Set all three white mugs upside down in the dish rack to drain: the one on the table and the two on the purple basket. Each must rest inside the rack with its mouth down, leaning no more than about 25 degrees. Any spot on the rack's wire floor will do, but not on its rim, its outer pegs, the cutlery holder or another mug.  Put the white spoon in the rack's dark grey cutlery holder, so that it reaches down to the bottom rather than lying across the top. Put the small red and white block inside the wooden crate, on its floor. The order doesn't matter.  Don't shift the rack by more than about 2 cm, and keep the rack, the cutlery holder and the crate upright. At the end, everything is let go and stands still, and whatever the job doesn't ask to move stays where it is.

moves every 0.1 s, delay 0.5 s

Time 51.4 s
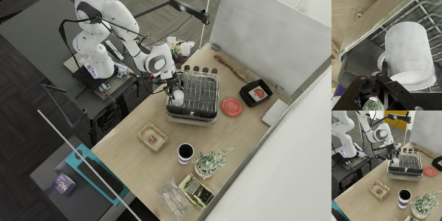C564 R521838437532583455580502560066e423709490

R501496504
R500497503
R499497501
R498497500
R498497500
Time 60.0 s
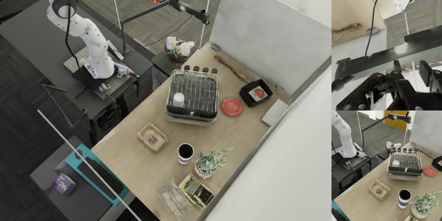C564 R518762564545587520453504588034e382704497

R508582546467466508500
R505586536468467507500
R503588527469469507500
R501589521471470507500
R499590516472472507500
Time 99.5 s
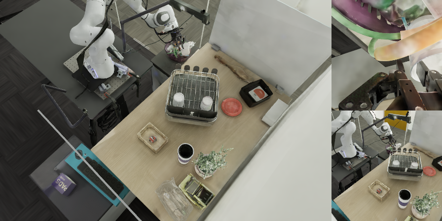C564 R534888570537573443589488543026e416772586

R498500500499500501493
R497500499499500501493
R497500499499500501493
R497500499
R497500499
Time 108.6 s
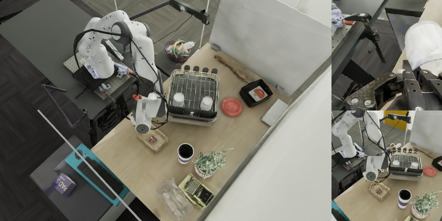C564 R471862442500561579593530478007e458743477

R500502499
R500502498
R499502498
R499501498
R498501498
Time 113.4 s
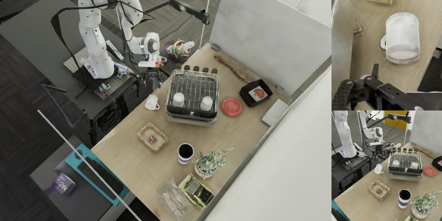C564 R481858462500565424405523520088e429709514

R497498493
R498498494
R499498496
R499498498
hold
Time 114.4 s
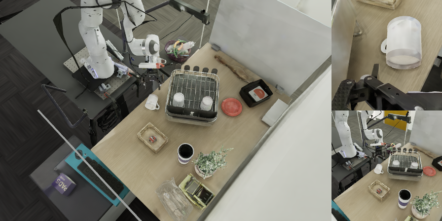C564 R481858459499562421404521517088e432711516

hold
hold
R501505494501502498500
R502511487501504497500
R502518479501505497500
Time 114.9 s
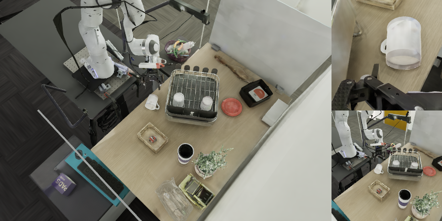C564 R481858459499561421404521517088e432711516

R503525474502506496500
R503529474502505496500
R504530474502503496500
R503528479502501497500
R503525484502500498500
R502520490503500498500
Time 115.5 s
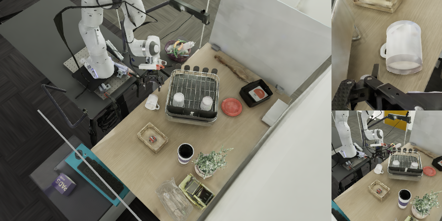C564 R480859456497561421405521521088e434712516

R502515495503500498500
R502512498503500498500
R501510500503500498500
R501510500503500498460
R500510500503500498460
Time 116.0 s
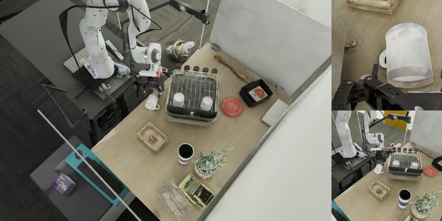C564 R480865448495561421406523524088e442717517

R500509500503500498460
R500506500502500499460
R500502501501500499460
R500501502501500500460
R500501502501500500460
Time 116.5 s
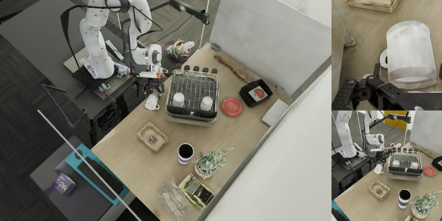C564 R481867447495561421406523524080e444719517

R500501502
R500501502
R500501502
R500501502
R499491504
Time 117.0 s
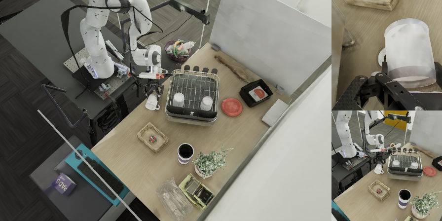C564 R481867446495562422406524525067e443718516

R498480505502501500490
R495460511506504500490
R491440517509506501490
R490420523513510502490
R489408529517513503490
R498407533523513505490
R507411536526512506490
R525423538529509507490
R539434539530506508490
R555453539532500507490
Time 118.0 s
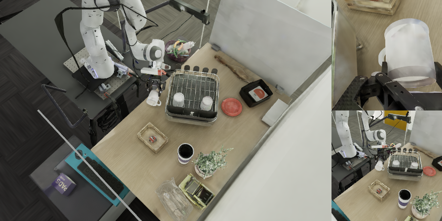C564 R484855450491568427409523533067e431711511

R565468538533496505490
R571487535535492502490
R574501532536490499490
R568513528536489494490
R562521527537489490490
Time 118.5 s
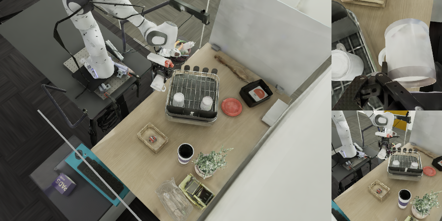C564 R495825460481589458415507552067e407703501

R549528527537490486490
R539532529538492482490
R523535531537495480490
R511537532537498479490
R498534532533500482490
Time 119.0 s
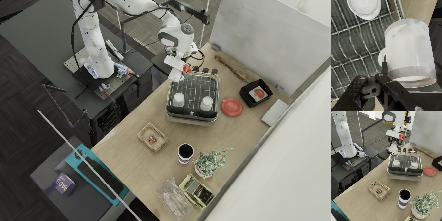C564 R521818470493600503411492546067e421706505

R489530534530500484490
R490517532521499490490
R495506530513497493490
R500497528508496496490
R502493528507496497490
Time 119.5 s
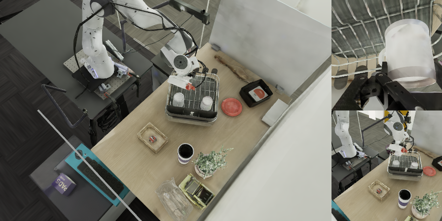C564 R533830474518588545409498541067e434712502

R501493526506496497490
R500493524506496498490
R499494519505497498490
R499495513503498499490
R498496506
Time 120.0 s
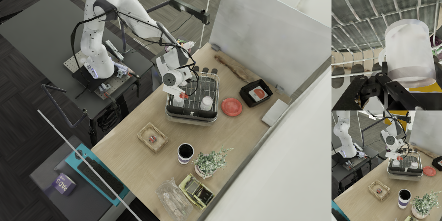C564 R530838476528577557410500543067e438715498

R498497502
R498498501
R498499500
R498500500
hold
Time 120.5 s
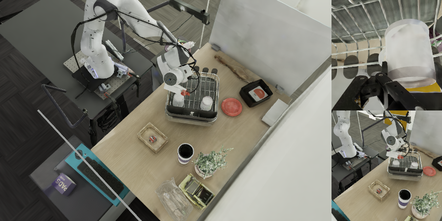C564 R531837482527574562408500540067e438715498

hold
hold
hold
hold
R500509497
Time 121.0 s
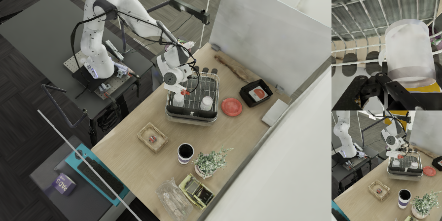C564 R531836483527573562408500540067e437714498

R499517495
R499525494
R501532493
R503532494
R504530495500500500490
R506522496
R507516496
R508510496
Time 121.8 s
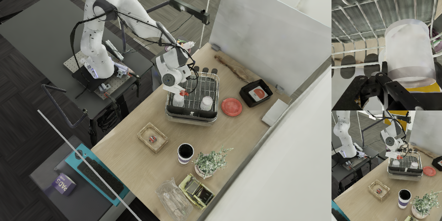C564 R529838482528573563408500540067e438715498

R509508496
R509507496
R509508496
R507508497
R505507497
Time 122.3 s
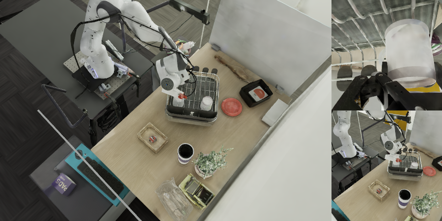C564 R528845482528572564408500540067e441717497

R503506498
R502503498
R500500499
hold
R499498500
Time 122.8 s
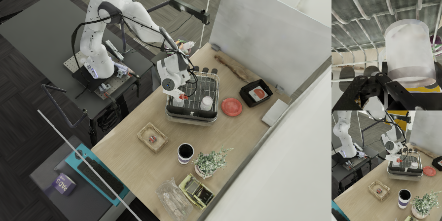C564 R530846481528572563408500540067e442718497

R499498501
R499498501
R499498501
R499498501
R499498501
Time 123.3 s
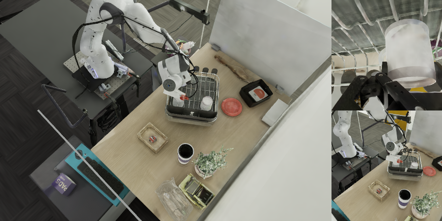C564 R530847480528573563408500540067e444719496

R499498501
R499498501
R499498501
R499498501
R499498501
R499498501
R498499501
R498500501
R498500501
hold
R499500500499500501520
R499500500499500501520
R499500500500500501520
R499501500500500501512
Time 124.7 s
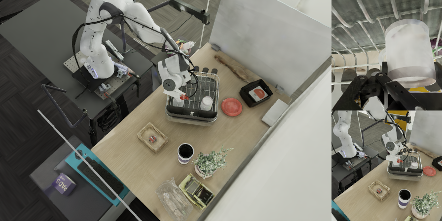C564 R531847481528573563408500540067e444719496

hold
hold
hold
hold
hold
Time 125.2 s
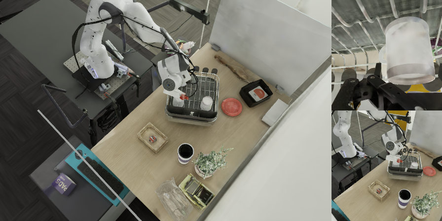C564 R530846481528573563408501540085e443719497

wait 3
R499495497
R499489495
R498478491
R497469487
R495456485
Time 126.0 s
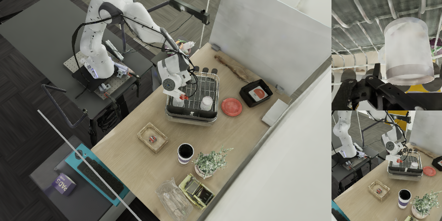C564 R530847481528573563409500540086e443719497

R492446485
R491436486502500499500
R490430487
R491434489
R493440490503500499500
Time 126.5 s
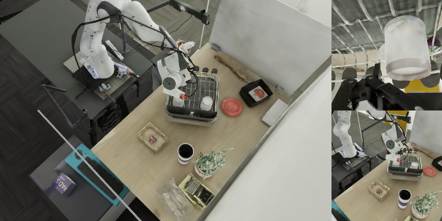C564 R529843479527574561408500540086e440717496

R495461494503500500500
R496479497
R497492499503499501500
R498498500502498501500
R498499500
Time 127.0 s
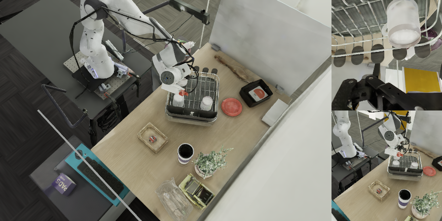C564 R528822473528575560409501541086e429710496

R499499498
R500500497
R502500497
R502501498
R502502499
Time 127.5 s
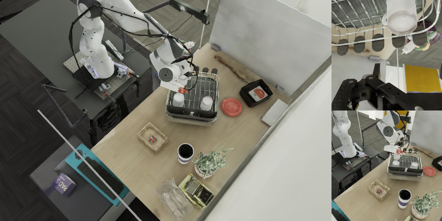C564 R527814472529574561409501541086e424708496

R501502500
hold
hold
hold
hold
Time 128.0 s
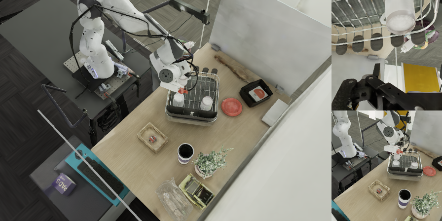C564 R526814472528573562409500541086e425708496

hold
hold
hold
hold
hold
hold
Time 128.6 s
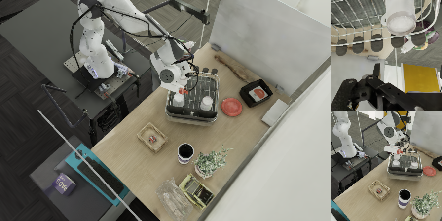C564 R526814472527573562408500540086e425709496

hold
hold
hold
hold
hold
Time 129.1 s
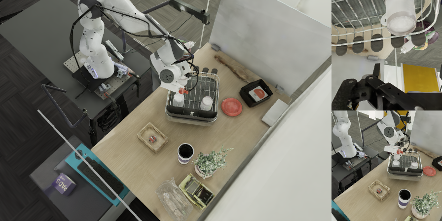C564 R526814472527573562408500540086e425709496

done
